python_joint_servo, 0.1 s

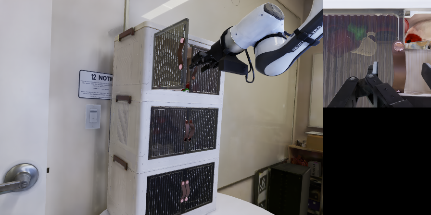R joints -5 10 -8 -107 -73 192 69, 764 -29 681, 92 -4 -39, 4 100 0, 66. Camera 153 569 540, 82 -57 -3, -57 -82 5
arm.servo_j([-0.084, 0.178, -0.135, -1.869, -1.265, 3.344, 1.205])
arm.gripper.move(0.066)

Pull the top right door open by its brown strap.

arm.servo_j([-0.084, 0.178, -0.135, -1.871, -1.259, 3.344, 1.199])
